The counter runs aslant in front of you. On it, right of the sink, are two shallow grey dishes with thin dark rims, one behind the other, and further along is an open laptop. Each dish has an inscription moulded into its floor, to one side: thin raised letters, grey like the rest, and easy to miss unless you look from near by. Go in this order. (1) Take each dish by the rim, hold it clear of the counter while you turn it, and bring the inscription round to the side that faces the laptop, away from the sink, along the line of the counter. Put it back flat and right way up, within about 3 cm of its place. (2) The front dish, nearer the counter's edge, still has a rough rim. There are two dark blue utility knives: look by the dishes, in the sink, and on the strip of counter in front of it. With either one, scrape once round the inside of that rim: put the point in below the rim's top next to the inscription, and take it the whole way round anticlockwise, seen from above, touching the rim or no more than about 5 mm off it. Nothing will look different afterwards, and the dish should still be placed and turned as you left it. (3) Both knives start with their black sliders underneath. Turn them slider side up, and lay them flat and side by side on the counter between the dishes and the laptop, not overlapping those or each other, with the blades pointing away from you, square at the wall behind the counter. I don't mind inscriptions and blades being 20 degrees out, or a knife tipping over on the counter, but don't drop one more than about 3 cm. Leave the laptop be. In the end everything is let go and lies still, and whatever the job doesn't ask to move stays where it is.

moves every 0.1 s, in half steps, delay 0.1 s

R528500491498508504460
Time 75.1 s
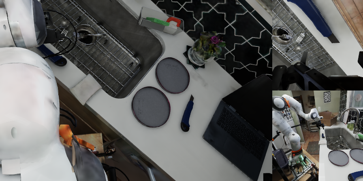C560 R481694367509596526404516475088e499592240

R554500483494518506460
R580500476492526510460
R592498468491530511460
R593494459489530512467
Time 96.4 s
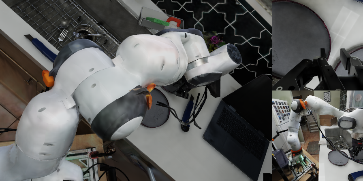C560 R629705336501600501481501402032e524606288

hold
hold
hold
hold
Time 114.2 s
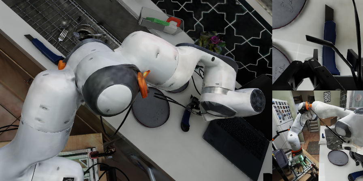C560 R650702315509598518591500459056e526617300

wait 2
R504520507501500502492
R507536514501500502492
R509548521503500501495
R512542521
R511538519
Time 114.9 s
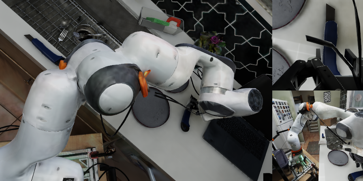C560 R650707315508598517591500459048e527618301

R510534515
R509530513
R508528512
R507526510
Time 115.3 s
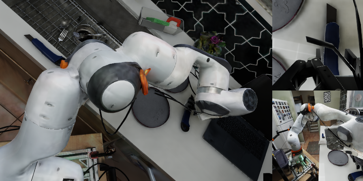C560 R651711316508598517591500458048e528620303

R505524511506498498500
R505524511506496498500
R504522509506496498500
R504522509506496498500
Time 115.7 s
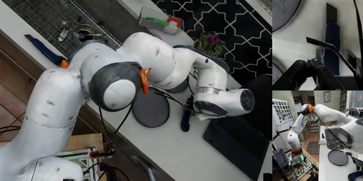C560 R651713316508598516591500458048e529621304

R503516508506496498500
R503512508506496498500
R503510508506496498500
R503508508506496498500
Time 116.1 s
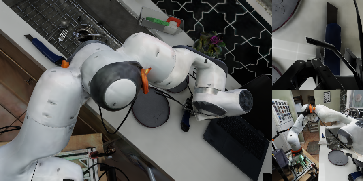C560 R651714316508598516591500458048e529622304

R503508508506496498500
R502508506504496499500
R499506503
hold
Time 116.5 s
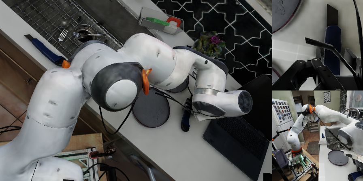C560 R652715317508598518591500459048e530622304

hold
hold
hold
hold
R498498501500500500460
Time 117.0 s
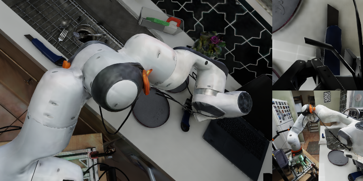C560 R652716317508598519591500459048e530622304

R498498501500500500460
R498498501500500500460
R498498501500500500466
R496498501500500500470
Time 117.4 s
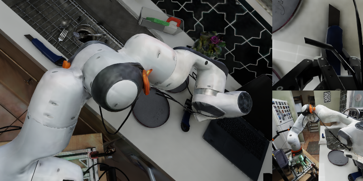C560 R652715317508598518591500459031e530622304

R496498501500500500470
R497498499500500500470
R497498499
R497498499
R497498499
hold
R497470499497500502490
R497442499492500503490
R492420498487502506490
R487406502487504509490
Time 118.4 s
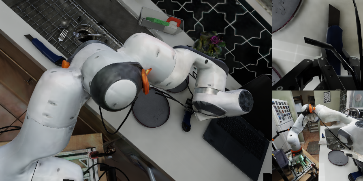C560 R652711317509598516592498460030e529621304

R464418507486510512490
R445436508486514512490
R424456512486518512490
R408470513486520512490e435470496
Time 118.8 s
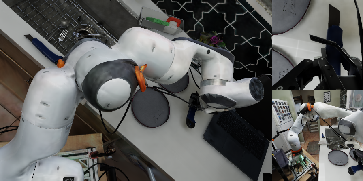C560 R647701319507599511590499457030e524618303

R398478513486522512490e426468494
R392480512489524512490
R391478510491526511490
R392476507491526511490
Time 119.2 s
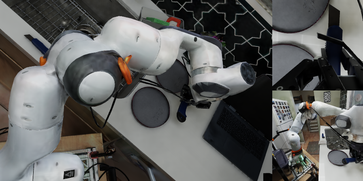C560 R634699322504600505586499448030e513615304

R402480505492524510490
R416484503491522508490
R435492500494520506490
R452496496496522505490
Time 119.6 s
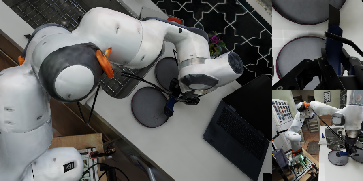C560 R621699325501600502581500441030e504613303

R467494491496528505490
R478490488497534502490
R487486487498536501490
R489484488497538499490
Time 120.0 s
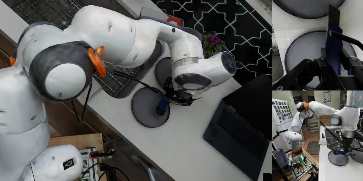C560 R617701323500600501572501431030e500613303

R490484492497538499490
R491484494497538499490e482516517
R490486492497538499490
R488486489497538499490
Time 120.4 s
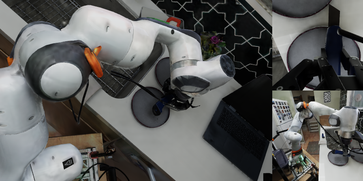C560 R615702321499600501560501420030e499613303

R477490477497540499490
R468494466497542499490e450538536
R462498458498544497490e441548542
R461498452498544497490
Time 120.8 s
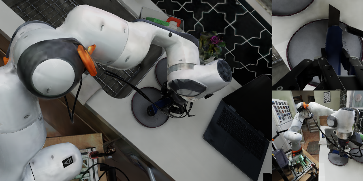C560 R611704316498600502544503410030e495615305

R473494467495534496490
R474490472495530496490e452560547
R478488478497528495490e456564549
R482486476497528495490
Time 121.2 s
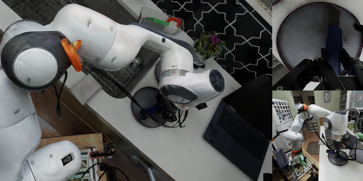C560 R606707310497600502531503405030e490619308

R489482483496522493490
R489482488497520495490e468564543
R489480495497518495490e473564542
R491480494497516495490
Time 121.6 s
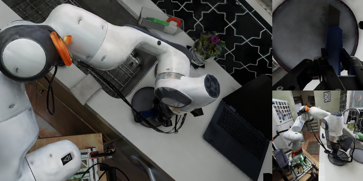C560 R603708306498600502522502402030e486624312

R494480494497516495490
R492480496497516495490e480564538
R492478498499516496490e481566537
R496478501499514496490
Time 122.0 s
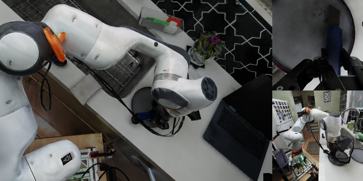C560 R601709304498600501516501401030e484629315

R501478502497510495490
R504476507497506495490e492544524
R507476510498506497490
R507474514499504496490
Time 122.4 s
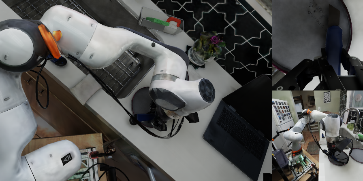C560 R600709303498600500514500401030e483633317

R509474513
R509478513
R508484512
R506492508
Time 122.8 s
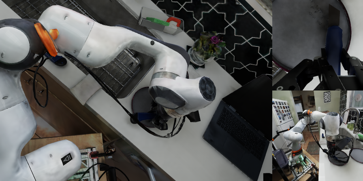C560 R601706304500600500512500401030e482636319

R505496504
hold
hold
hold
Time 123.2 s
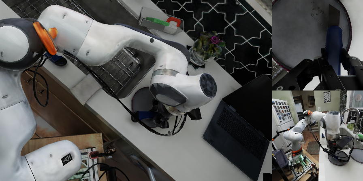C560 R601706304501600499512499401030e482637319

hold
hold
R498502504
R498502504
R498502504
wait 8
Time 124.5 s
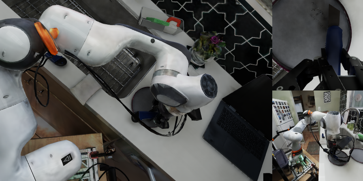C560 R601706304500600500512500401030e483637319

hold
hold
hold
hold
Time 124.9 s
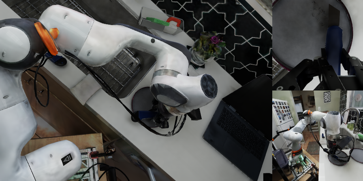C560 R601706305500600500512500401030e483637319

R502500496
R504510495500508500490e504502502
R509530492500522500490e510508508
R511540491500528500490e513512508
R514534488499524498490e513512508
R513522487498516497490
R511510488498510497490
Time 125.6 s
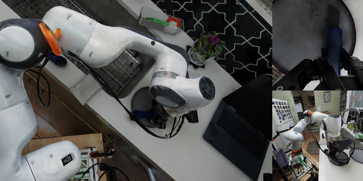C560 R601710305498600500503500400030e484637320

R511504491499508496490
R511504491499506496490
R511504491499506496490
R508504490498506497490
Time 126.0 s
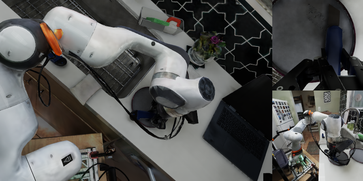C560 R602710305499600501502501400030e484637320

R504504492
R503504493
R502502496
hold
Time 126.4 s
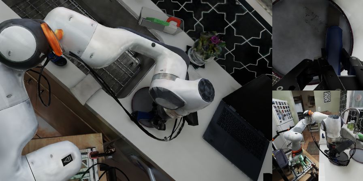C560 R602711304500600500500500400030e484637320

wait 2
R508500512499496498490e504502502
R519500535500490500490e513498501
R523498549500486500490e519494499
R522496543500488500490e519494499
R516494528500492500490
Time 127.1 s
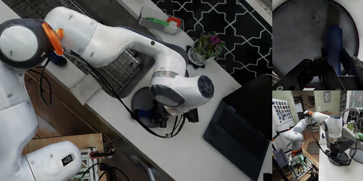C560 R604712308501600499503499400030e485638320

R510494515
R508494509
R506496508
R506496508
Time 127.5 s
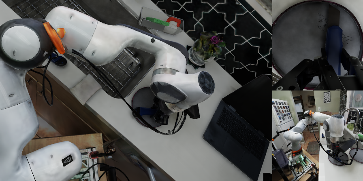C560 R605711309501600499504499400030e485638321

R503496508
R502496506
R498498504
hold
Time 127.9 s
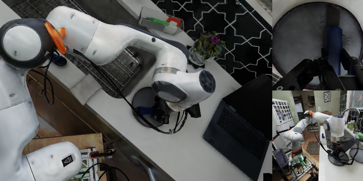C560 R606711310501600499505499400030e486638321

R496500501
R496500501
hold
hold
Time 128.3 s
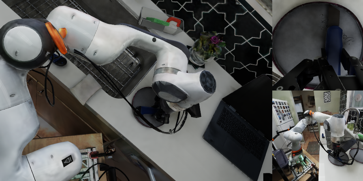C560 R606711310501600500505500400030e486637320

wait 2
R498500497
R498500497
R498500497
hold
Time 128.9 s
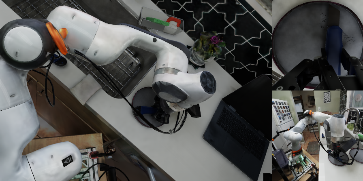C560 R606711310500600500505500400030e486637320

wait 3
R499500513500496500490e502500499
R501500538500490500490e502498499
R501500552500488500490e501496497
R500498543500490500490e501496497
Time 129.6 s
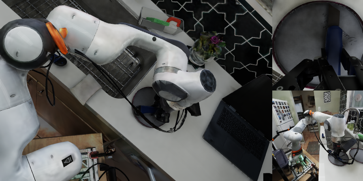C560 R606711313500600500509500400030e486637320

R499498527
R498498511
R498498504
R498500504
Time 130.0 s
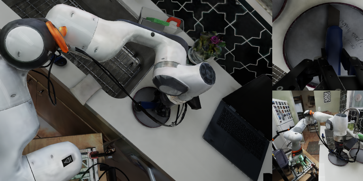C560 R606711316500600499511499401030e486637320

R498500504
R498500504
hold
hold
hold
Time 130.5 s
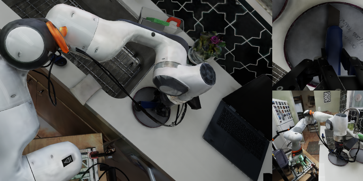C560 R606711317500600500511500401030e486636320

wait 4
Re500500500
R502500499500500500490e500500500
R502500499500496500490e500500500
R502500499500492500490e500500500
R502500499500488500490e500500500
R502500499500484500490e500500500
R502500499500478500490e500500500
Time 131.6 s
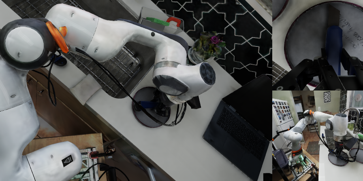C560 R606711317500600500514500401030e486636320

R502500499500474500490e500500500
R502500499500472500490e500500500
R502500499500470500490e500500500
R503498501500466500490e500500500
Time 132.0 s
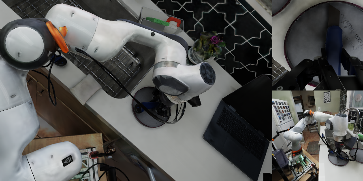C560 R606711317500600500525500403030e486636320

R503498501500462500490e500500500
R503500501502460499490e500500500
R502500499502458499490e500500500
R502500499502456499490e500500500
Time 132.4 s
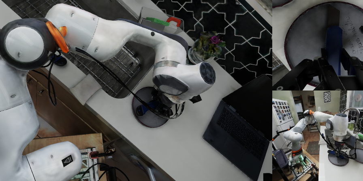C560 R606711317500600500542500409030e486636320

R500500500503452501490e500500500
R500500500501450502490e500500500
R500500500501448502490e500500500
R500500500501446502490e500500500
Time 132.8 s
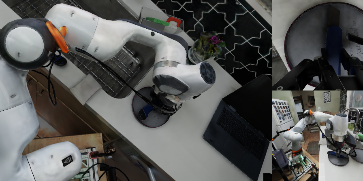C560 R606711317500600500561500421030e486636320

R500500500501444502490e500500500
R500500500501442502490e500500500
R500500500501440502490e500500500
R500500500501438502490e500500500
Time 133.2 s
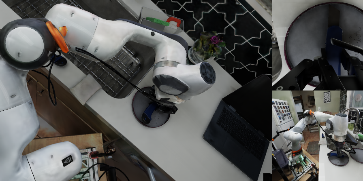C560 R606711317500600500580500440030e486636320

R499500498503436501490e500500500
R499500498503434501490e500500500
R499500498503432501490e500500500
R499500498503432501490e500500500
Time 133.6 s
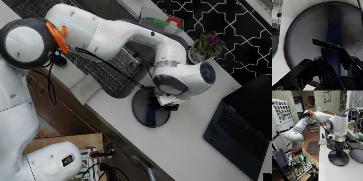C560 R606711317499600500595501468030e486636320

R499500498503430501490e500500500
R499500498503430501490e500500500
R499500498503428501490e500500500
R499500498503426501490e500500500
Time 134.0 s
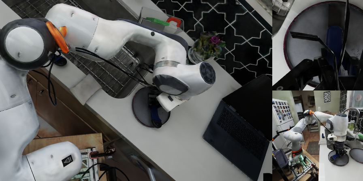C560 R606711317499600500600501502030e486636320

R499500498503426501490e500500500
R499500498503424501490e500500500
R499500498503424501490e500500500
R499500498503422501490e500500500
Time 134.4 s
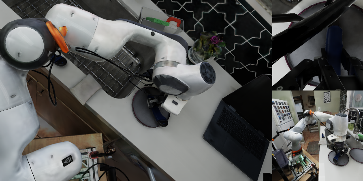C560 R605711317499600500592501538030e486636320

R499500498503422501490e500500500
R499500498503422501490e501500502
R499500498503422501490e501500502
R499500498503420501490e501502502
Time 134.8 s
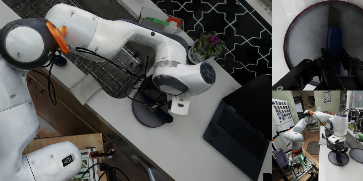C560 R605711317499600500571501570030e486636320

R499500498503420501490e501502502
R501500497503420501490e501502502
R501500497503420501490e501502502
R501500497503418501490e501502502
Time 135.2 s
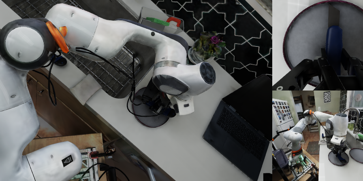C560 R605711317499600499539501592030e486636320

R501500497503418501490e501502502
R501500497503418501490e501502502
R501500497503420501490e501502502
R501502497503420501490e501502502
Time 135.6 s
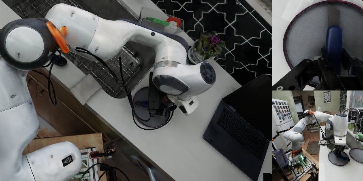C560 R605711317498600499500501600030e486636320

R501502497502420499490e501504502
R501502497502420499490e501504502
R501502497500420500490e501504502
R501502497502420499490e501504502
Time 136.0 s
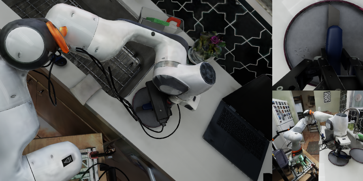C560 R605711317499600499461500592030e486636320

R501502497502422499490e501504502
R501500497502422499490e501504502
R501500497502424499490e501504502
R501500497502424499490e501504502
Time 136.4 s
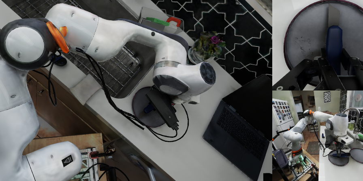C560 R606711317499600499429500571030e486636320

R501500497502424499490e501504502
R501500497502426499490e501504502
R502500499502426499490e501504502
R502500499502428499490e501504502
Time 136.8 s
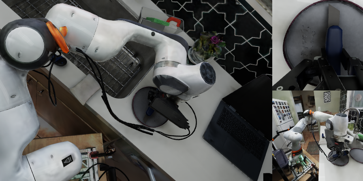C560 R606711317499600499409500541030e486636320

R502500499502430499490e501504502
R502500499502430499490e501504502
R502500499502432499490e501504502
R502500499502434499490e501504502
